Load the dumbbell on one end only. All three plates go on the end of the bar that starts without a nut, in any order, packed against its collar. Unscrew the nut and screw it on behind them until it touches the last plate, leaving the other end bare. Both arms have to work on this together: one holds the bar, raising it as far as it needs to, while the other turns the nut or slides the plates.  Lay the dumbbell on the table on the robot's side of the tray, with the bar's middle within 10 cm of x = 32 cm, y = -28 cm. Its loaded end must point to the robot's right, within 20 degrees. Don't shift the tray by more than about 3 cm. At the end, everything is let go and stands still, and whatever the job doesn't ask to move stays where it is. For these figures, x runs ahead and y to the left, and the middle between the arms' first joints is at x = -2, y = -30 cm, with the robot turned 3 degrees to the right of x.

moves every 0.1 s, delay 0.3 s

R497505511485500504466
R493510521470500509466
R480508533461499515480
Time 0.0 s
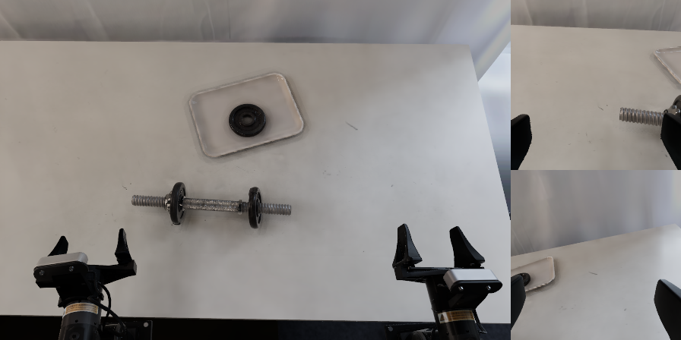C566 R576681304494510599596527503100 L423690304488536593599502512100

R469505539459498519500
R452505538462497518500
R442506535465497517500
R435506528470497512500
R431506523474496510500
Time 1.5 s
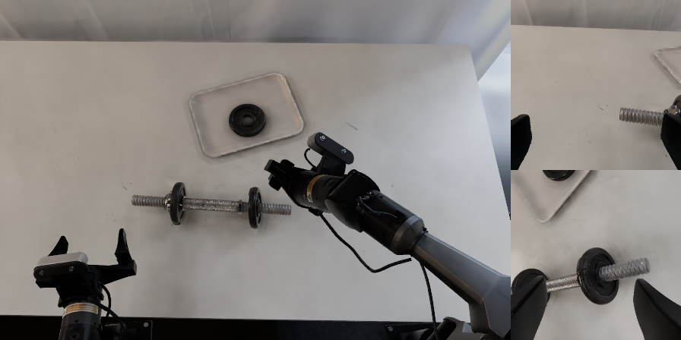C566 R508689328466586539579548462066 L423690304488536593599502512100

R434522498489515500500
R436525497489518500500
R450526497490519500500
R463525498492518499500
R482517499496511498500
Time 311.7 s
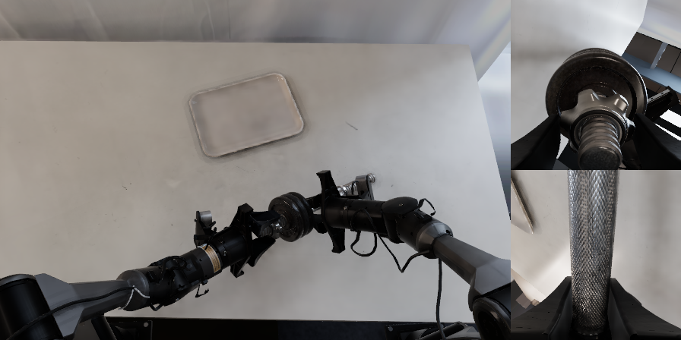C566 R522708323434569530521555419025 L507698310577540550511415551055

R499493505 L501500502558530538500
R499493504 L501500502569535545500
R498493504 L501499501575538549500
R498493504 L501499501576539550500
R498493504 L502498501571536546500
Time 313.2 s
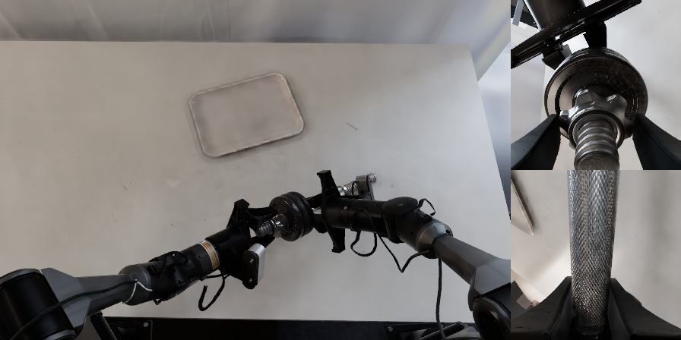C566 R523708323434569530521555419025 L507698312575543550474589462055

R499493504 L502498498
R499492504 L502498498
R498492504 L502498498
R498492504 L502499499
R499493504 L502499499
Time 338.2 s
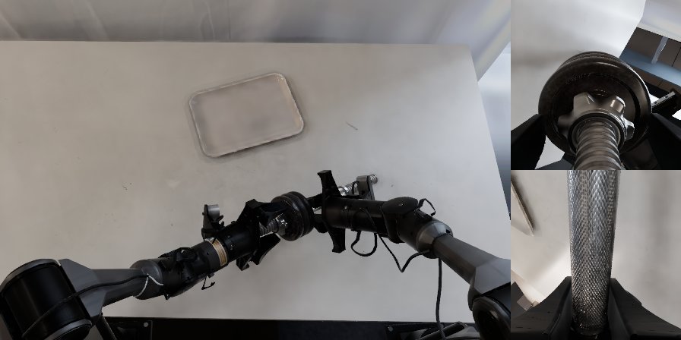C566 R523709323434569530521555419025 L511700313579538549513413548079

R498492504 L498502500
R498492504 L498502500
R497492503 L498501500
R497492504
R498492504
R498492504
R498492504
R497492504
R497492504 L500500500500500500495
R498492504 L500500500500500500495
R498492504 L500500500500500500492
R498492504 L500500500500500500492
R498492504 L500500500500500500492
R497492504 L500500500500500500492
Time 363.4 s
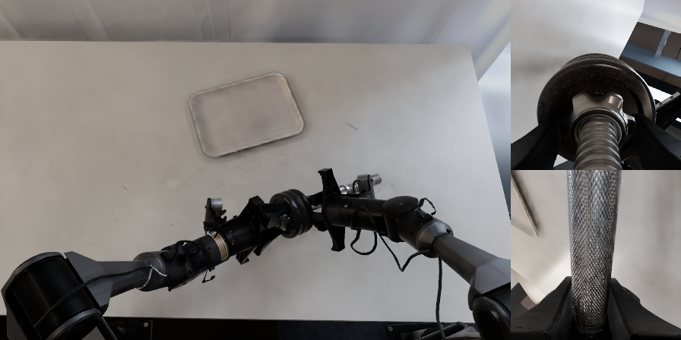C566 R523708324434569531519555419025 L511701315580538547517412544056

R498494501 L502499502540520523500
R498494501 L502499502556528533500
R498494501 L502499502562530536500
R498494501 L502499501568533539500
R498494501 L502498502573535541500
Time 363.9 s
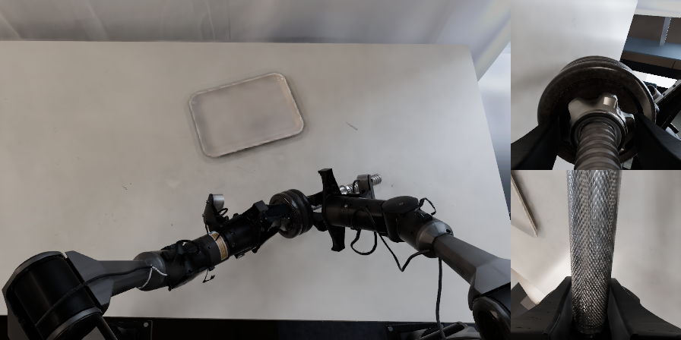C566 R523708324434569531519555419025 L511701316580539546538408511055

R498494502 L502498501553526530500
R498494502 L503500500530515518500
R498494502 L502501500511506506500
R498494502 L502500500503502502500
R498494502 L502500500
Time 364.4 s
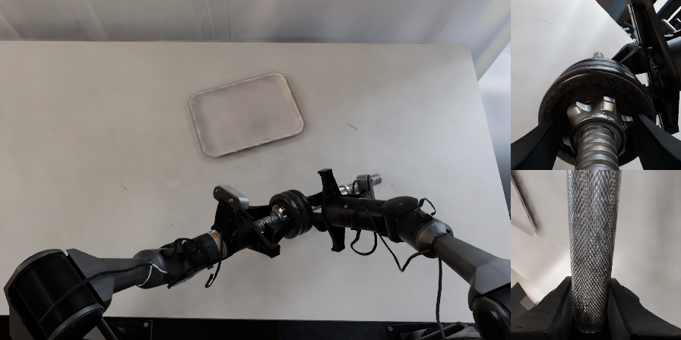C566 R523708324434569531519555419025 L511701316581540544559456432055

R498494502
R498494502
R498494502
R498494502
R498494502
R498494502
R498493502
R498493502
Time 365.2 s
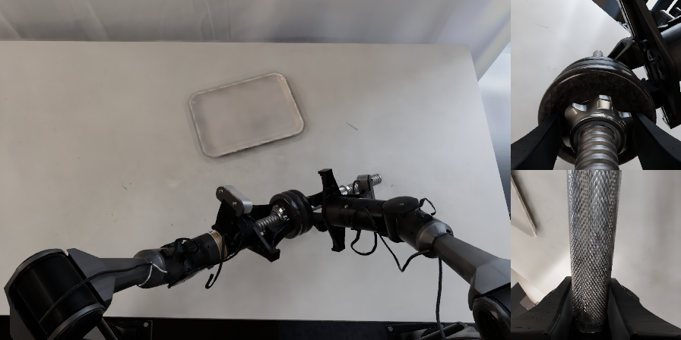C566 R523708324434569531519555419025 L511701316581540544559458430055

R498493502 L500499500500500499525
R498493502 L500499500500500499525
R497493502 L500499500500500499514
R497493502 L500498500
R497493501 L500498501
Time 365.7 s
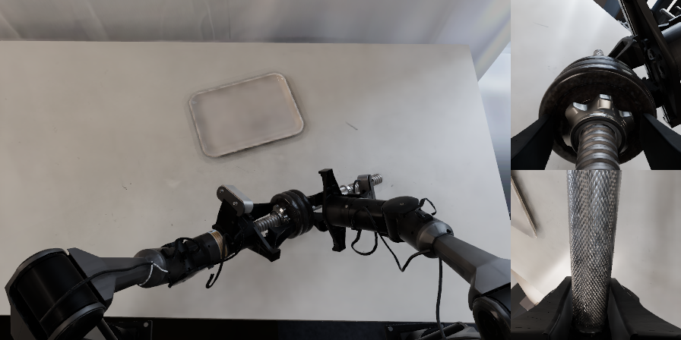C566 R523708324435569531519555419025 L511701316580540544559458430078

R497493501
R497493502 L488492494
R497493502 L476487487
R497493502 L463482479
R497493502 L455482475
R504497509501498495490 L452482479504495503500
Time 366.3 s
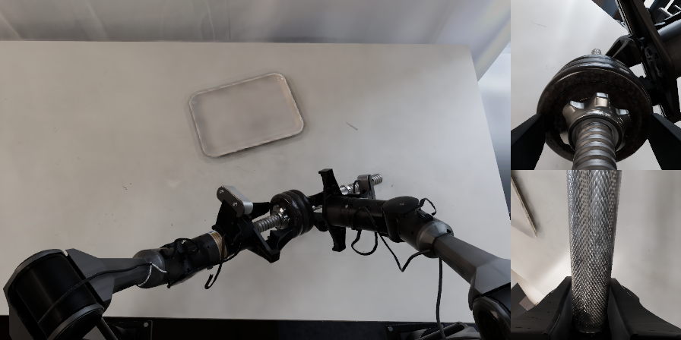C566 R523708324435569531519555419025 L510699314582539543557458429079

R512501516500497489490 L452481484509490505500
R516509521499496483490 L452478495511485504500
R521516524498496479490 L452476503511482502500
R523522524497498477490 L453475509508481499500
R524526524497500475490 L455474511507482497500
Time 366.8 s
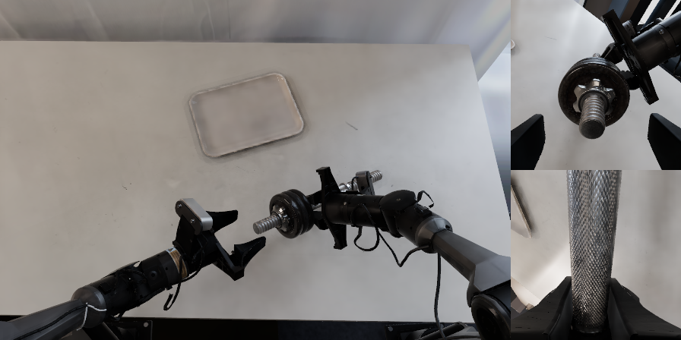C566 R524709325438574526529552419025 L492688308578535552562466430079

R519525524498500475490 L463479511504485497500
R514523526501498475490 L470485510503487497500
R507519530503492478490 L482493506501492499500
R501515534505487481490 L490497503500495499500
R496510538507478483490 L495499501
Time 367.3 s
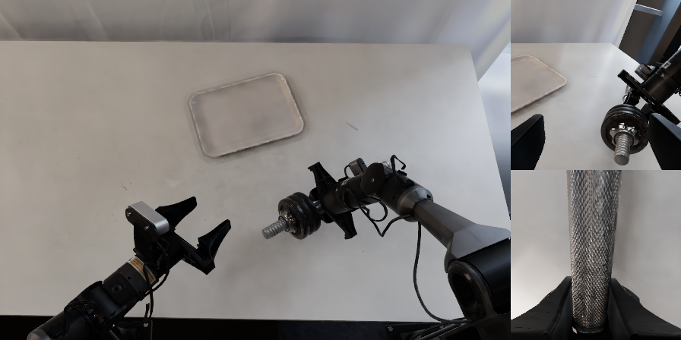C566 R529719327462592505549525417025 L477676312565525572575470441079

R492506539508471485490 L497500500
R489501538511465488490 L498500499
R489502535512461490490
R490503528513458492490
R490504523513457493490
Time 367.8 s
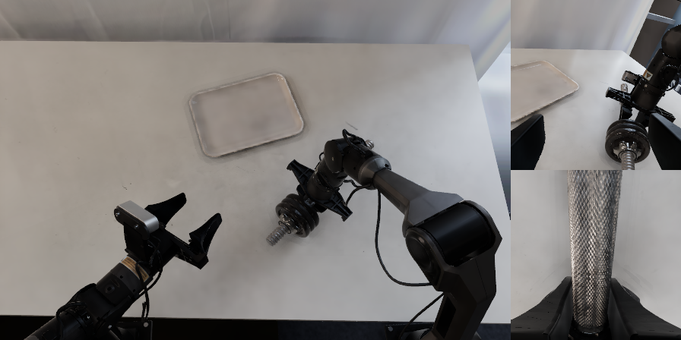C566 R526724333484598488577505437025 L474676313562524574578470444079

R490505520513456495490
R489505519513456496490
R489505517512455497490
R488505516511455497490
R490506514511454497490
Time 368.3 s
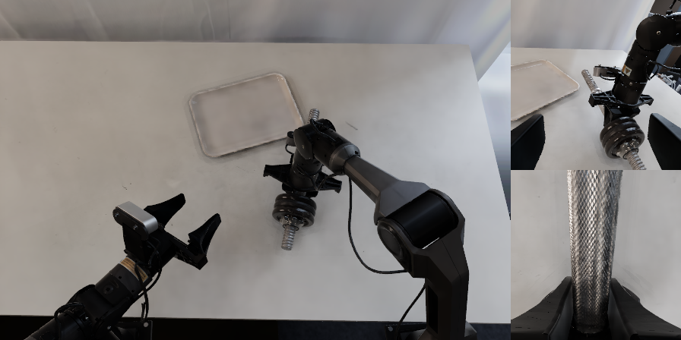C566 R521724336496599486599503489025 L474676313562524575578470445079

R491506512512454496490
R493506511512454496490
R493506510513454496490
R495507509513454496490
R496507508514454496490
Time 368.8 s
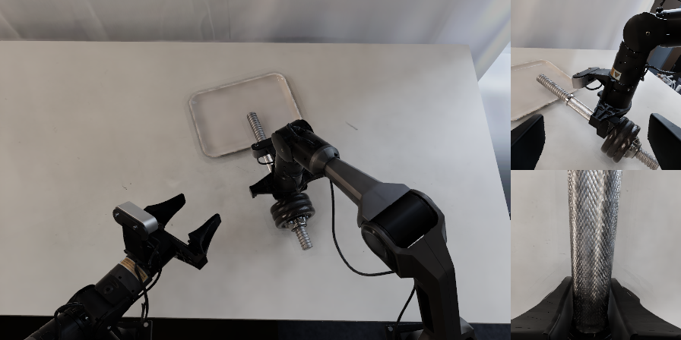C566 R514723334502599488589504546025 L474676313562524574578470445079

R499507508515454497490
R500506508516454498490
R500506508517453499490
R499506508517453500490
R499507512516463499490
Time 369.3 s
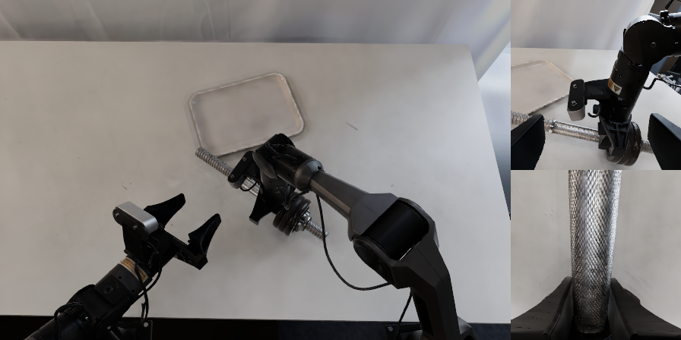C566 R511724328508600495549501587025 L474676313562524575578470445079

R500507517514474499490
R500508521513483498490
R501509523512487496490
R501510523512489495490
R501511523512489493490
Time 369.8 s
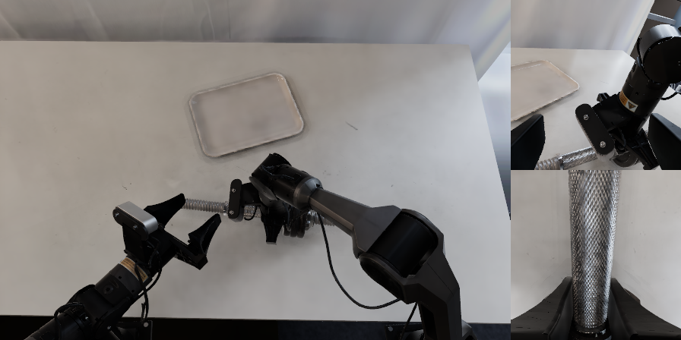C566 R511724323510600501511498599025 L474676313562524575578470445079

R502512523511490492490
R503514523510491491490
R503513524510492494490
R504512524510493497490
R504512524510493498490
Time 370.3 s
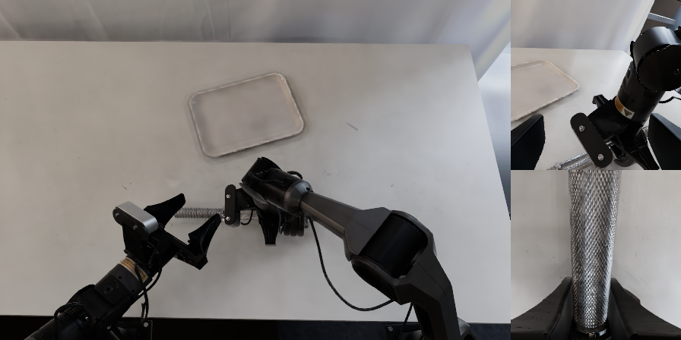C566 R510724323518598503504496600025 L474676313562524575578470445079

R504512524510494499490
R504512523510494499490
R505512523510493499490
R504511523510494499490
R504510521509494500490
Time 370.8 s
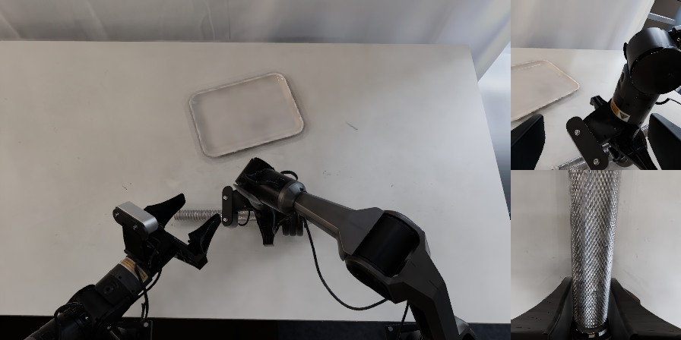C566 R510724323520598504503496600025 L474676313562524575578470445079

R502510518507496500490
R500509515505497501490
R498508511503498501490
R497508507
R497507504
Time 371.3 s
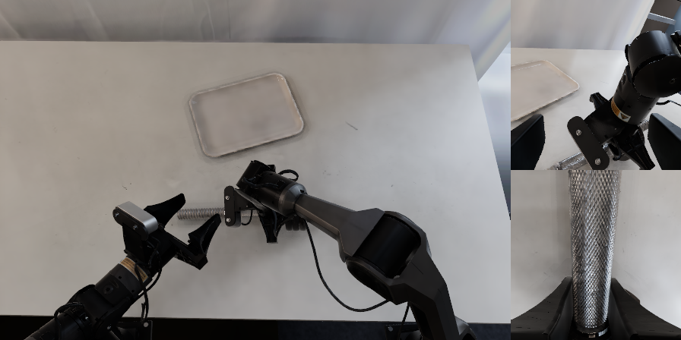C566 R512724327522597511498489599025 L474676313562524575578470445079

R496507502
R496507501
R496506501
R496506501
R497505501
R497505501
R497505500
R497504500
R497504500
R497504500
R497504500
R497504500
R497504500
R497504500
R497504500
R498502500500500501521
R500500500500500500521
R500501500500500500517
R504502490497501497500
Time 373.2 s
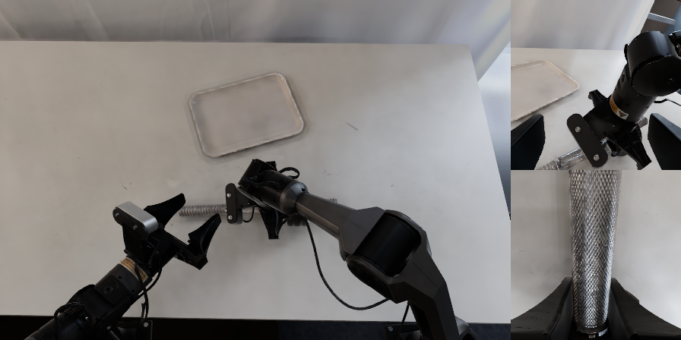C566 R512725329521597513497487599027 L474676313562524575578470445079

R506490484499501496500
R508479480502501495500
R509467478504501494500
R510460479506500494500
R511458480507501495500
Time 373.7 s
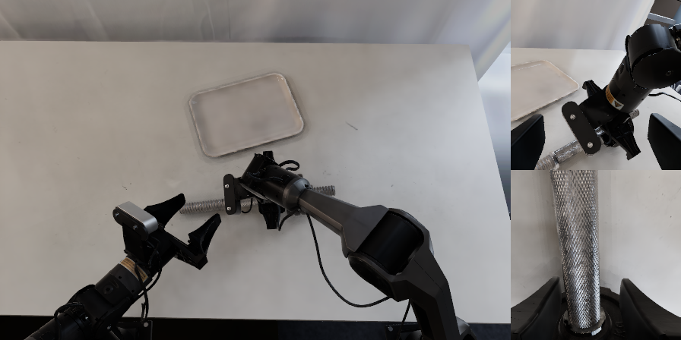C566 R510721335515596523496477597045 L474676313562524575578470445079

R513461478506501494500
R515472476503502493500
R516481475501503493500
R517495475498504492500
R517504476495505491500
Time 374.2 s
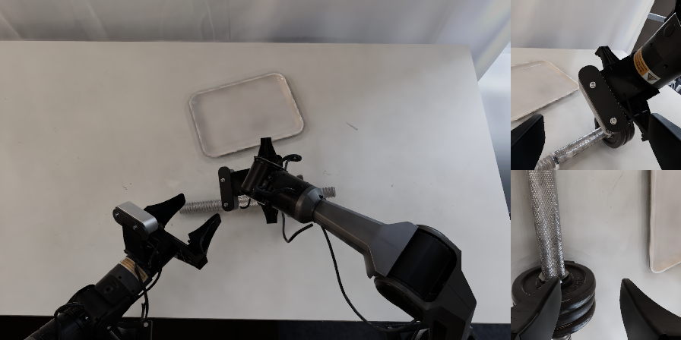C566 R507701337509590543493457590045 L474676313562524575578470445079

R516510476493505491500
R516511476492505491500
R515511477492504492500
R515511477492504492500
R514510479493504493500
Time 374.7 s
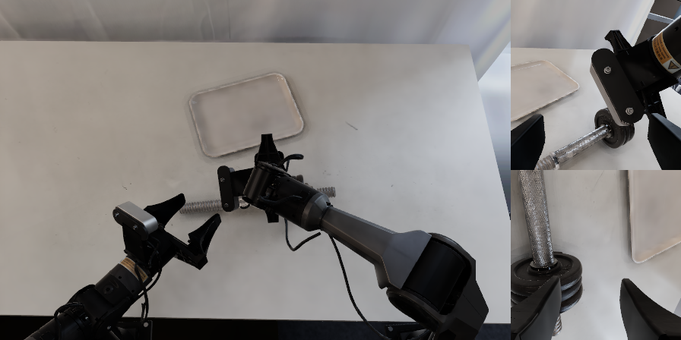C566 R508697337509588547493453588045 L474676313562524575578470445079

R512507485495504494500
R509503490496503496500
R505501496498502498500
R502500498
hold
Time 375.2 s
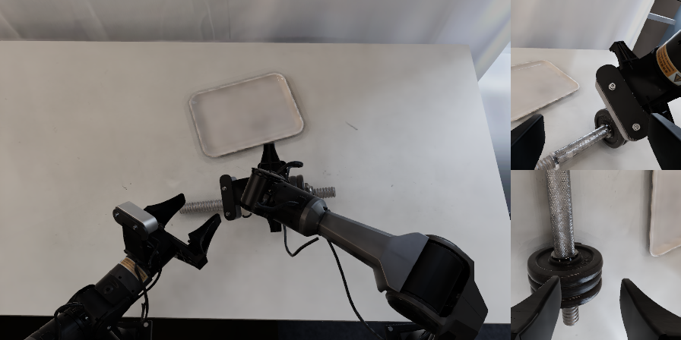C566 R511700332516589542493459591045 L474676313562524575578470445079

hold
hold
hold
hold
hold
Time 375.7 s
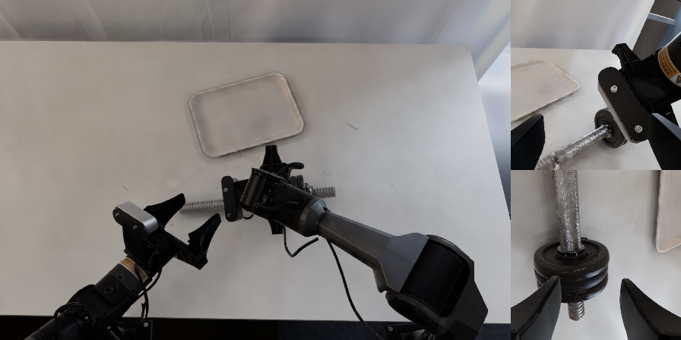C566 R512700331517590541493460591045 L474676313562524575578470445079

hold
hold
hold
hold
hold
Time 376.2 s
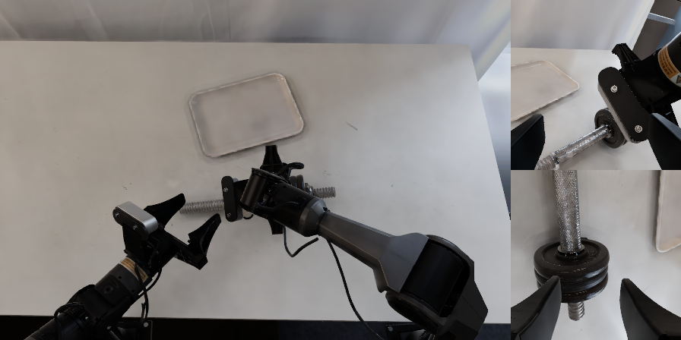C566 R512700331517590541493460591045 L474676313562524575578470445079

hold
hold
hold
hold
hold
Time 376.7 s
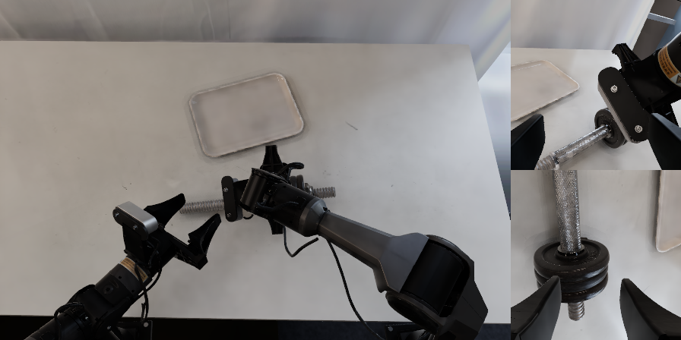C566 R512700331517590541493460591045 L474676313562524575578470445079

done
